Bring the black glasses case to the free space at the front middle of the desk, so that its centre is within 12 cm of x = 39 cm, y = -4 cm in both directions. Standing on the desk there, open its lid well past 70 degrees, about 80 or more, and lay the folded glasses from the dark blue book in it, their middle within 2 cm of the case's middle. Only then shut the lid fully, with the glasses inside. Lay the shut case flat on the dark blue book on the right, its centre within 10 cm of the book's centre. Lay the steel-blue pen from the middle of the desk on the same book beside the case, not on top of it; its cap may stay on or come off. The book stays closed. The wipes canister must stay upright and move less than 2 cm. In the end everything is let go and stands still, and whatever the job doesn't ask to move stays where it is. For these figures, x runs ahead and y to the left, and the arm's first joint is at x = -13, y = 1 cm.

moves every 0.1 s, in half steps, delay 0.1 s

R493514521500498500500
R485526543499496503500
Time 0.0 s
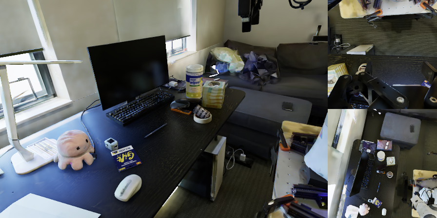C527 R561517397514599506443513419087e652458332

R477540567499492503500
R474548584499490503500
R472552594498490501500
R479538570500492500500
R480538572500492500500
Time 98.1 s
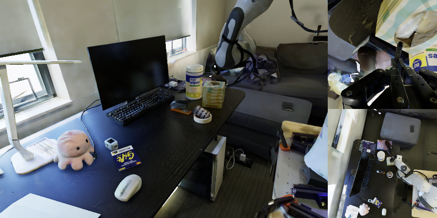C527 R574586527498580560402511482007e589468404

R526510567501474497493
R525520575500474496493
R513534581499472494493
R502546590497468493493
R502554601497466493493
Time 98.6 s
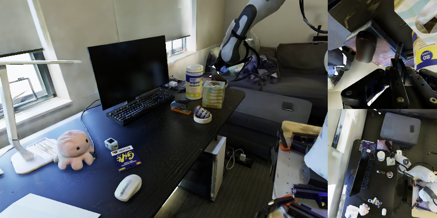C527 R576585540488579560408513464007e605473415

R503558607497464493493
R501562608497464495493
R493564610497466495493
R484568608498470496493
R476572607496472497493
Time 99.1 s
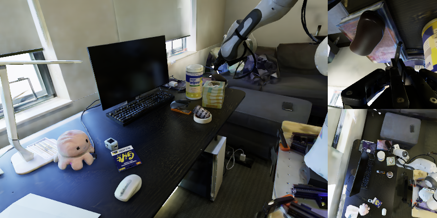C527 R577588558479580556419518445007e619486426

R475566581497478499493
R466574572497486499493
R457582567497492499493
R448588563496494500493
R446604553
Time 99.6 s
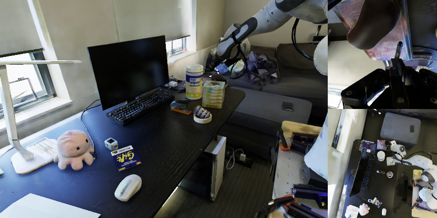C527 R573594571475580554424518438007e620503434

R450618544
R463622534
R470620526
R477604516
R479588508
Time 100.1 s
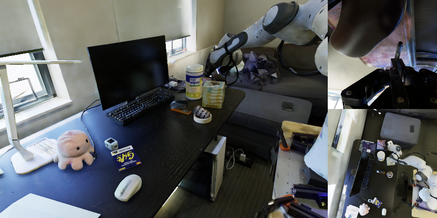C527 R569608578474580554424518437007e615520438

R480566501
R482550495
R480540492
R481538489
R480538487495498498514
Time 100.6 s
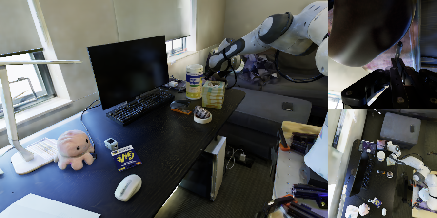C527 R569612580474579555424518438007e613527438

R480540485495496498513
R480536487496498500512
R489526492
R498514496
R503510496
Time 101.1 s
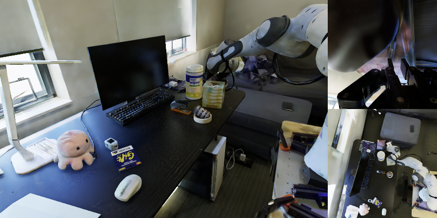C527 R566616578474580554424517437019e612529438

R502510495
R502508495
R502508495
R502508495
R502508495
R505486493
R509462491
R518428487497500499511
R528394484497500499511
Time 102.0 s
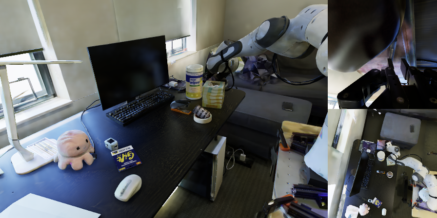C527 R566615578474580553424517437022e612527438

R537368480499500498527
R544356472497500499519
R548356461497498499536
R546362453496498500526
R544366450498498501535
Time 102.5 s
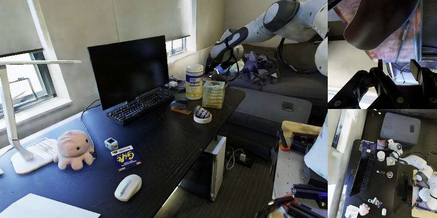C527 R574596579475580554424518438061e617513436

R541368447498496501526
R526400452497496499516
R512430456497496499506
R500456464
R492470470
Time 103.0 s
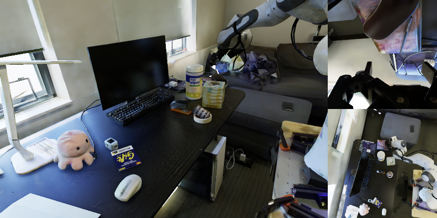C527 R580583576475581553424517438087e622500433

R493472477
R496470482
R497470486
R497480486
R496496487
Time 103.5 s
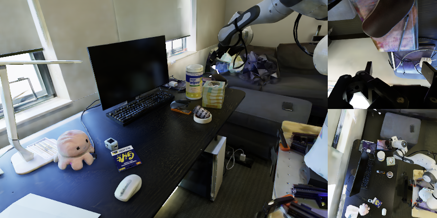C527 R580579574474581553424517437087e623496432

R496506491
R496510497
R497508504
R499504507
R500500509
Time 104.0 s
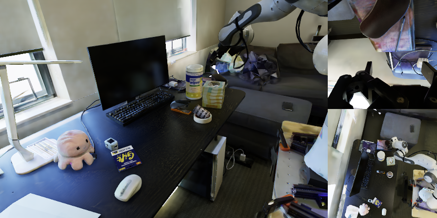C527 R579579571474581552425517436087e624494431

R500500509
R500500509
R500500509
R500500509
R500500509
R499502507
R499504507
R498504505
R497504504
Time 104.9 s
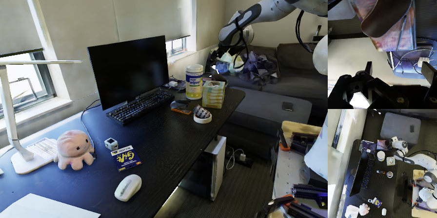C527 R580579572474581553424517437087e624494431

hold
hold
hold
hold
hold
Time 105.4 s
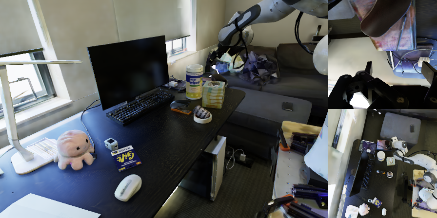C527 R579579573474581553424517437087e624495431

hold
hold
hold
hold
hold
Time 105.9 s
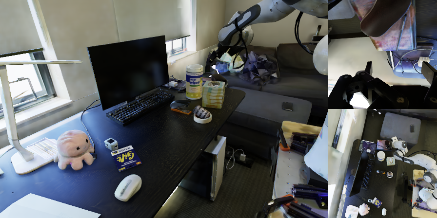C527 R579579573474581553424517437087e623495431

hold
hold
hold
hold
hold
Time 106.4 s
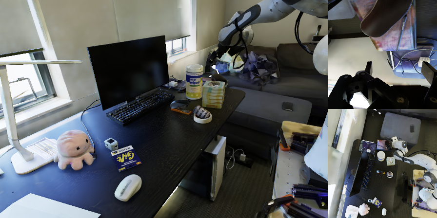C527 R579579573474581553424517437087e624495431

hold
hold
hold
